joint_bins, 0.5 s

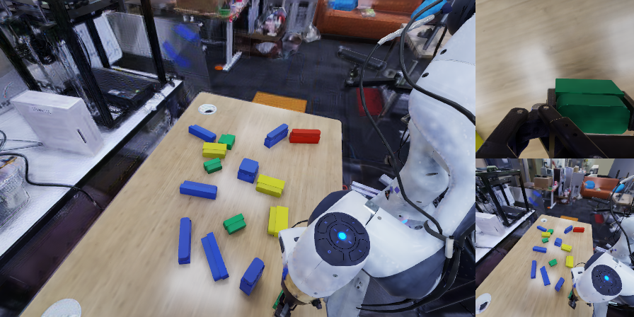R joints 19 10 24 -138 -11 147 78, 357 339 64, 0 -2 -100, 45 89 -2, 63. Camera 478 506 686, 8 -69 -72, -99 -16 5

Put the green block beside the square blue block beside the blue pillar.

131 136 124 128 121 135 133 68
